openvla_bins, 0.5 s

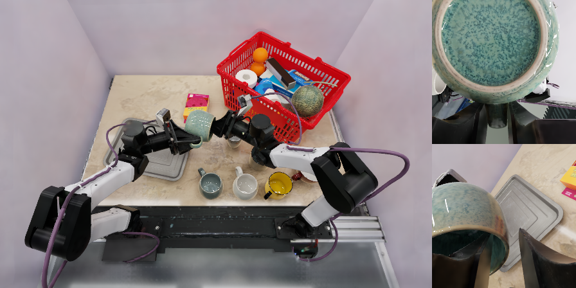R -18 -71 783, -82 -48 33, 44 -15 88, 33. L -63 -13 707, 93 -27 23, 3 -59 -81, 20. Camera 855, 0 -48 -88

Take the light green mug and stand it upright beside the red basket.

128 128 127 129 127 128 1 129 128 127 129 128 128 105
